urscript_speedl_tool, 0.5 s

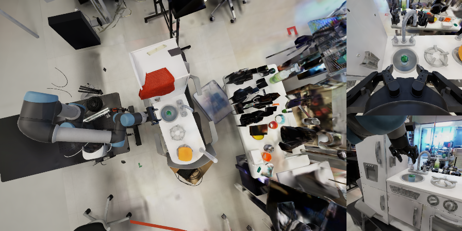R -111 990 113, 58 79 20, 33 0 -94, 70. Camera 1200, 0 99 11, 100 0 0

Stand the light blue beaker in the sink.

halt
